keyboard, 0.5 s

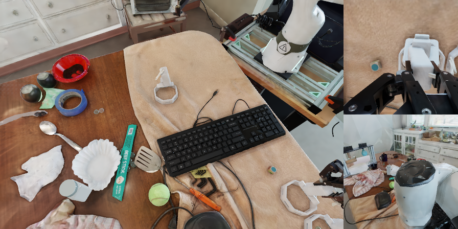R 413 530 59, -7 99 11, 42 13 -90, 28. Camera 638, 1 88 47, 100 -1 0

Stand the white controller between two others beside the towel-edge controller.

> x22
